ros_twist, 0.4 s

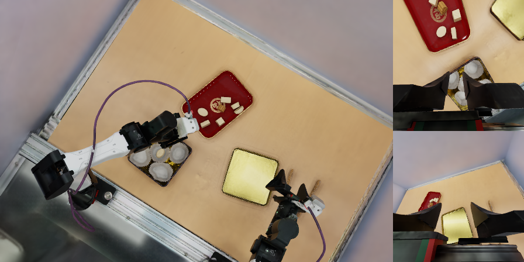R 361 -277 235, 98 6 -20, -2 -94 -34, 81. L 307 126 107, 47 -36 -80, -62 -78 -1, 37. Camera 183 -42 1485, 12 8 -99, 52 -85 0

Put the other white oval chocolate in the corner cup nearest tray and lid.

right_twist: {linear: {x: 0.000, y: 0.000, z: 0.000}, angular: {x: 0.00, y: 0.00, z: 0.00}}
right_gripper: {position: 0.081}
left_twist: {linear: {x: 0.141, y: -0.038, z: -0.001}, angular: {x: 0.21, y: 0.04, z: -0.64}}
left_gripper: {position: 0.037}
